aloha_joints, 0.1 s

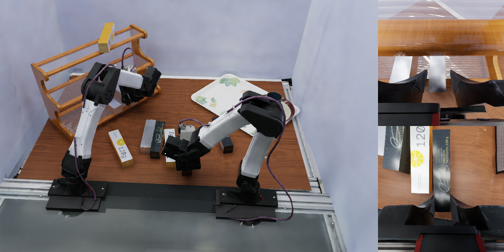R joints 81 81 33 -21 43 61, 131 -75 32, 71 14 -69, 20 -98 0, 37. L joints -26 130 93 -23 -59 -56, 505 214 54, 59 67 -45, 75 -66 -1, 62. Camera -719 -123 1005, 74 3 -67, 5 -100 1
[-0.446, 2.274, 1.621, -0.400, -1.038, -0.985, 0.72, 1.420, 1.422, 0.569, -0.360, 0.751, 1.072, 0.43]

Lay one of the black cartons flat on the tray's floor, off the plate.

[-0.450, 2.272, 1.626, -0.418, -1.040, -0.993, 0.72, 1.420, 1.422, 0.569, -0.360, 0.751, 1.072, 0.00]
